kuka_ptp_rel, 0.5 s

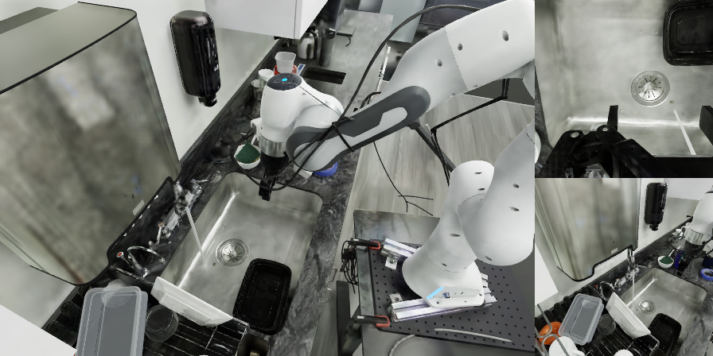R joints -2 -7 -9 -137 -3 134 2, 491 -96 217, 8 -4 -100, 20 98 -2, 76. Camera 422 471 867, 9 -68 -73, -99 -14 0

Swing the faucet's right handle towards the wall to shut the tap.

PTP_REL {A1 0.00, A2 8.41, A3 0.00, A4 3.60, A5 -3.29, A6 10.74, A7 9.94}
GRIP(64.8)
